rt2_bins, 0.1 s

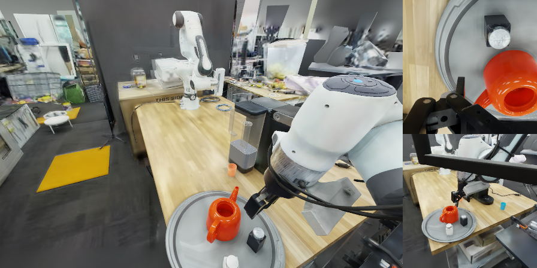R 374 408 151, 22 2 -98, -10 99 0, 78. Camera 204 675 531, 77 -40 -50, -45 -89 1

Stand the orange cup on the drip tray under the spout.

0 141 125 125 127 120 108 32
